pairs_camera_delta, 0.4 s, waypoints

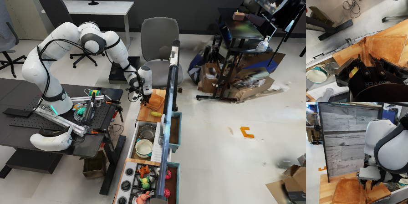R -56 11 1369, -1 72 70, 53 -59 61, 36. Camera 1014, 0 -72 -70

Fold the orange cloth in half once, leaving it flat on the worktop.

position x=+6 y=+21 z=+23 rotation rx=+0.4 ry=+0.7 rz=-0.8 grip=+1
